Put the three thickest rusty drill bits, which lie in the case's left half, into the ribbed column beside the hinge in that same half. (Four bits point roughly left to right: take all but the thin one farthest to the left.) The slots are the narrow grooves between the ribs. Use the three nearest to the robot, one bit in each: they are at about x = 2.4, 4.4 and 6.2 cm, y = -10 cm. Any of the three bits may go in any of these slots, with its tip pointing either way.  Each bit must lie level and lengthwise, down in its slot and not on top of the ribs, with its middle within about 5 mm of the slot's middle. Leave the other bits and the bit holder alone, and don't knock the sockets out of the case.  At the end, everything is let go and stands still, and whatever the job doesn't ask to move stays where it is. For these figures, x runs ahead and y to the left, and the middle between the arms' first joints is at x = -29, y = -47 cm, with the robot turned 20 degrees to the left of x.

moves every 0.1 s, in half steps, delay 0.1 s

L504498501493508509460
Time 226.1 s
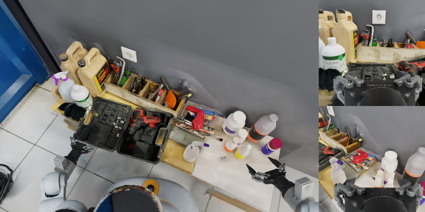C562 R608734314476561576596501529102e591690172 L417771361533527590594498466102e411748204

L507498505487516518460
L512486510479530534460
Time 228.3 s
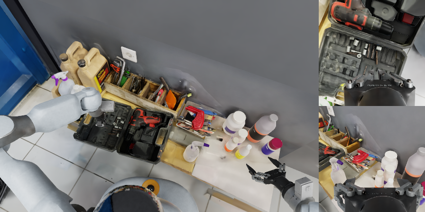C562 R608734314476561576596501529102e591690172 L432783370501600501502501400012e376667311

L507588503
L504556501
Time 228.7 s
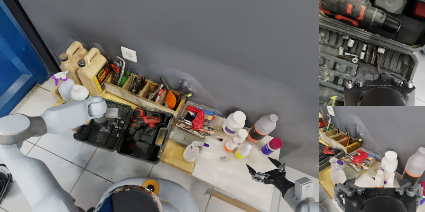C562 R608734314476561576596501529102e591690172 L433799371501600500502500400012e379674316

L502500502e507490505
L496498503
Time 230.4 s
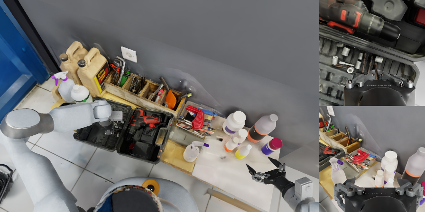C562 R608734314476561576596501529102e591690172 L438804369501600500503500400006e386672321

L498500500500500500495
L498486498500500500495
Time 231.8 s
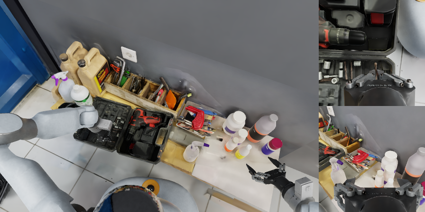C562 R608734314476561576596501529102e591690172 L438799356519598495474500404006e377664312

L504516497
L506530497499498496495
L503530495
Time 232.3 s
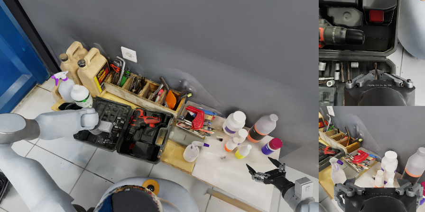C562 R608734314476561576596501529102e591690172 L439804355520598494474500403006e378666313

L503504504
L503500504
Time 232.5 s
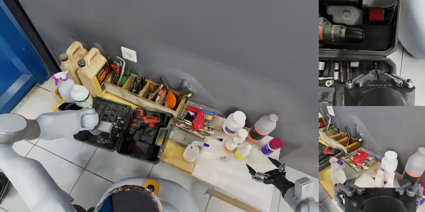C562 R608734314476561576596501529102e591690172 L438805355520598494474500403006e378667314

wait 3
L502498502500500500514
L502498502500500500507
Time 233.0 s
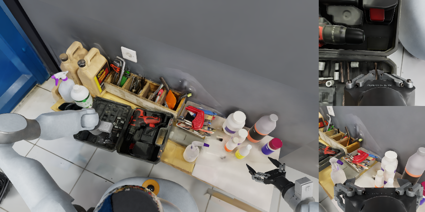C562 R608734314476561576596501529102e591690172 L439805355520598494474500403006e378667314

L500486502
L500472498
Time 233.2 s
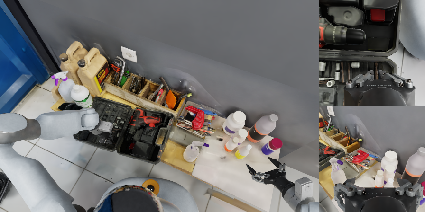C562 R608734314476561576596501529102e591690172 L439804356520598495474500403013e378666314

L501468506500500502500
L502474510501500504500
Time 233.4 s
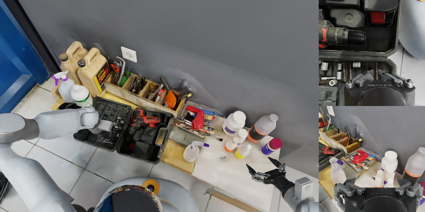C562 R608734314476561576596501529102e591690172 L439801356520598495474500403012e378665313

L511486551505496517500
L522494592507492531500
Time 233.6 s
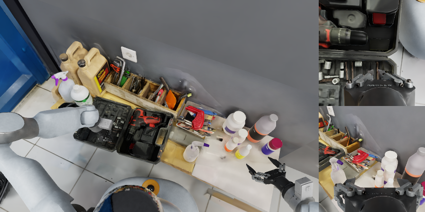C562 R608734314476561576596501529102e591690172 L439800358517598495475499403012e380663315

L525502587507494527500
L512512559505494517500e553518540
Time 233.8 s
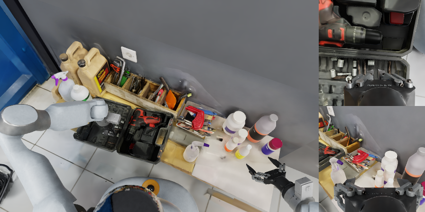C562 R608734314476561576596501529102e591690172 L442799367506600498478500402012e388663321

L498512523501496508500e519518515
L501506506
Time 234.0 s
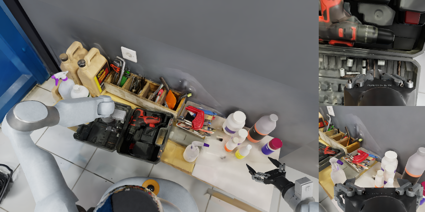C562 R608734314476561576596501529102e591690172 L442800372501600500480500402012e393664325

hold
hold
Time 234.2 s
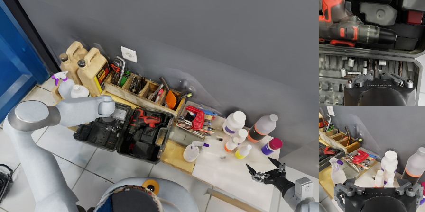C562 R608734314476561576596501529102e591690172 L442800373501600500480500402012e393665325

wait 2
L500512500
L500522500500504500500
L500524498
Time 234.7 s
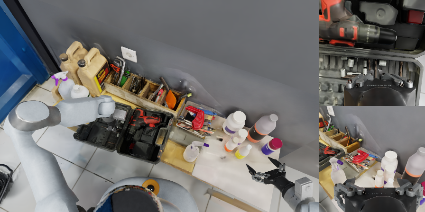C562 R608734314476561576596501529102e591690172 L442802373501600500479500402012e394665325

L498518498
L496512499
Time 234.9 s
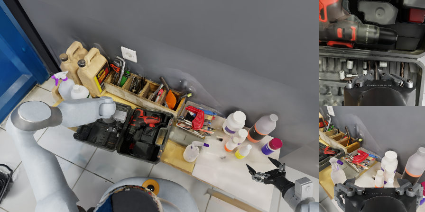C562 R608734314476561576596501529102e591690172 L443804373501600500478500402012e394667326

L496508501
L498504500500500502487
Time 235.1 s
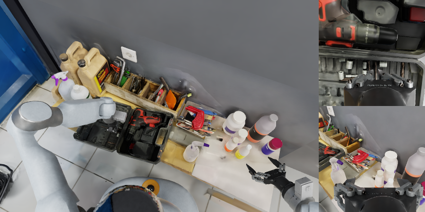C562 R608734314476561576596501529102e591690172 L443805373501600500478500402012e394667326

L498502498500500502487e511492504
L498502498500500500494
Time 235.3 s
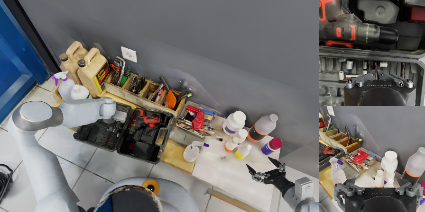C562 R608734314476561576596501529102e591690172 L443805373501600500478500402005e395667326

L496502499
L496486499
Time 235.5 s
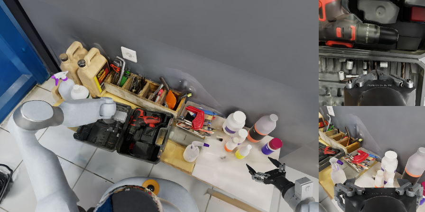C562 R608734314476561576596501529102e591690172 L443805373501600500478500402004e395666327

L494472499
L496464499
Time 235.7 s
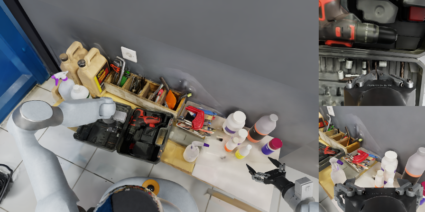C562 R608734314476561576596501529102e591690172 L442804372501600499478499402004e395666326

L497464492
L491478461500504500496
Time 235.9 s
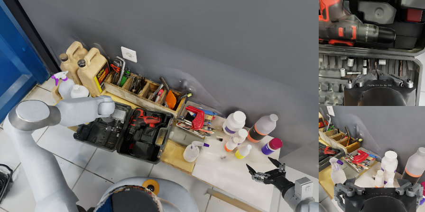C562 R608734314476561576596501529102e591690172 L442800372501600500478500402004e394663325

L485492434500506500496e471474472
L487506433498506500496
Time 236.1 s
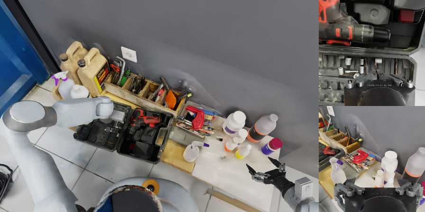C562 R608734314476561576596501529102e591690172 L440798368500600500477500403004e391661323

L490510453
L497506480
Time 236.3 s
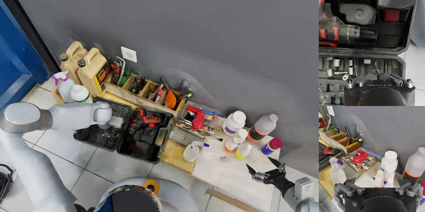C562 R608734314476561576596501529102e591690172 L439799362500600500475500403004e389660321

L499502492
hold
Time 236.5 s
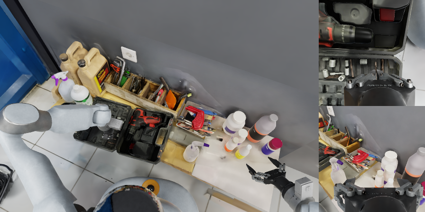C562 R608734314476561576596501529102e591690172 L439800361500600499475499403004e388660320

hold
L502514500
L502528500
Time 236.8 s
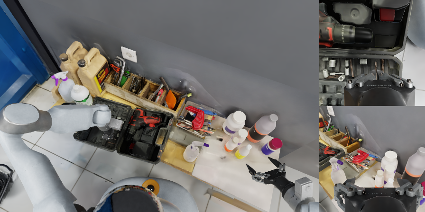C562 R608734314476561576596501529102e591690172 L439800361500600500475500403004e388660321

L501530496
L502520498
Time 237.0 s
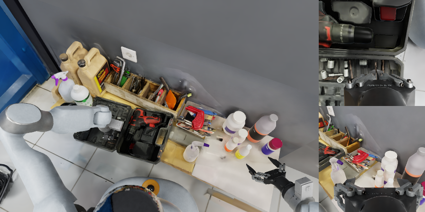C562 R608734314476561576596501529102e591690172 L439803360500600500475500403004e389662321

L502510502
L503506504
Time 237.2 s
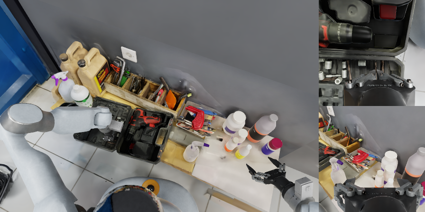C562 R608734314476561576596501529102e591690172 L439805360500600499475499403004e389663322

L503502504
Le511492504
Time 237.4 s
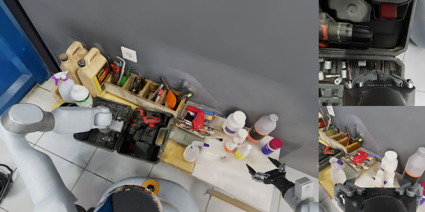C562 R608734314476561576596501529102e591690172 L438805360500600499475499403004e390663322

Le509492505
hold
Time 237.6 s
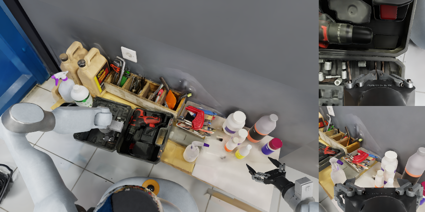C562 R608734314476561576596501529102e591690172 L439805360500600499475499403004e390663322

hold
hold
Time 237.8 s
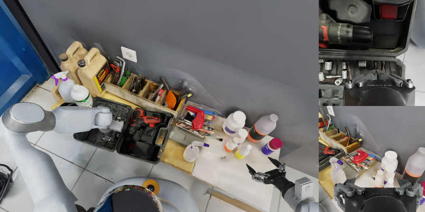C562 R608734314476561576596501529102e591690172 L439805360500600499475500403004e390663323

hold
L500500500500500500514
L500500500500502500507
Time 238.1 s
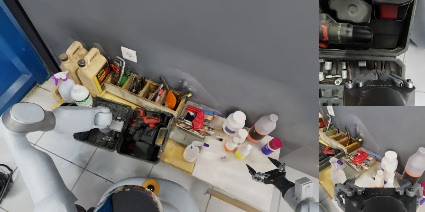C562 R608734314476561576596501529102e591690172 L439805360500600499475499403005e391662323

L500486500
L500474498
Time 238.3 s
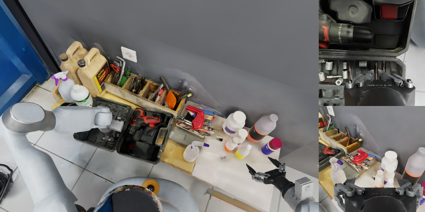C562 R608734314476561576596501529102e591690172 L439805360500600499474499403011e391662323

L503468506502498500500
L502472510
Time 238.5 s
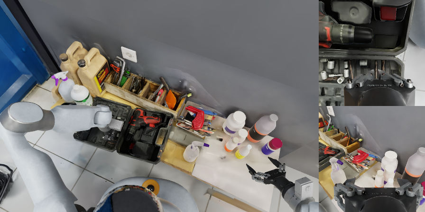C562 R608734314476561576596501529102e591690172 L439802361500600500474500403011e390660322

L502484548500490500500e520494511
L505494588500482498500e537512526
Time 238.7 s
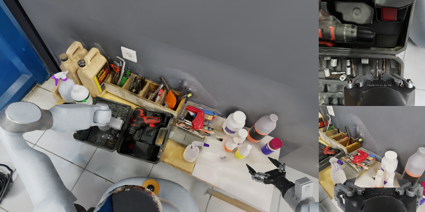C562 R608734314476561576596501529102e591690172 L439800363500600499476499403011e391659322

L501504589502484500500
L498512561502488500500
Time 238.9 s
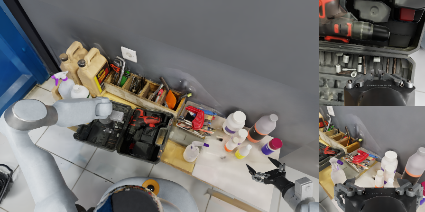C562 R608734314476561576596501529102e591690172 L439799372500600500482500402011e394660324

L502510526
L501504508
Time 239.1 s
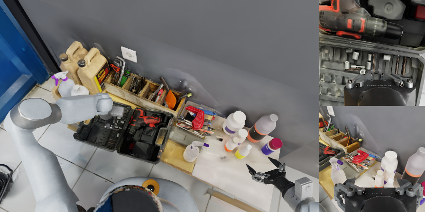C562 R608734314476561576596501529102e591690172 L439800377500600500486500401011e396662326

L504500499
L504502497
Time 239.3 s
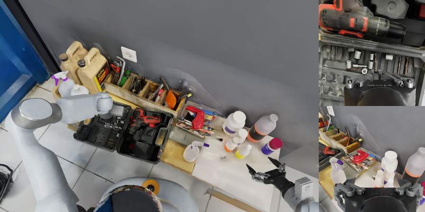C562 R608734314476561576596501529102e591690172 L439800377500600500486500401011e396662326

L504502497
L504500499
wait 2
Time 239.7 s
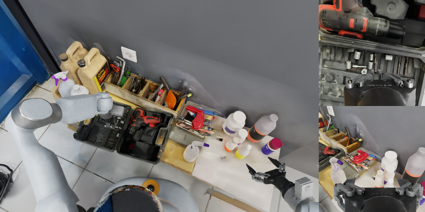C562 R608734314476561576596501529102e591690172 L439800377501600500486500401011e396662326

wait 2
L502512498
L502524500
L500524498
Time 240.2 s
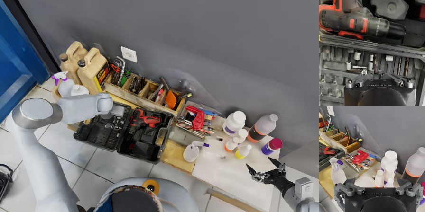C562 R608734314476561576596501529102e591690172 L439802377501600500486500401011e397663327

L500516500
L500508502
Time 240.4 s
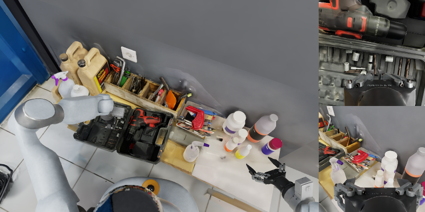C562 R608734314476561576596501529102e591690172 L439804377501600500486500401011e397665327

L500506502
L500502502500500500489
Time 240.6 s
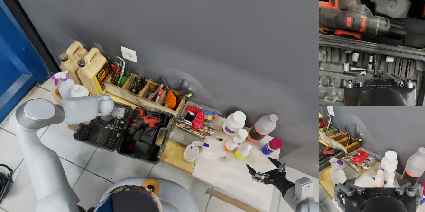C562 R608734314476561576596501529102e591690172 L439805377501600500486500401011e397665327

L500502502500500502489
L500500500500500502495
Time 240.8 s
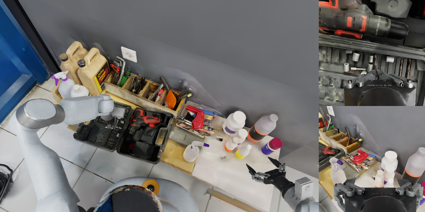C562 R608734314476561576596501529102e591690172 L440805377501600500486500401005e398665328

hold
L496486501
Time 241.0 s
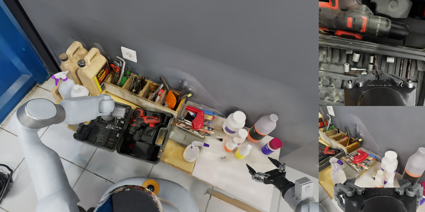C562 R608734314476561576596501529102e591690172 L440805377500600500486500401004e398665328

L494472501e499474494
L494464499e496466490
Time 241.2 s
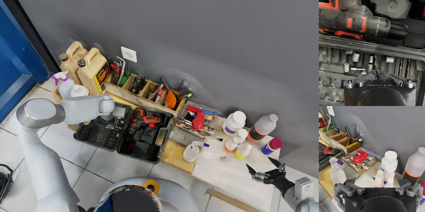C562 R608734314476561576596501529102e591690172 L440803377500600500486500401004e398664327

L493464493500502500496
L487478462500512500496
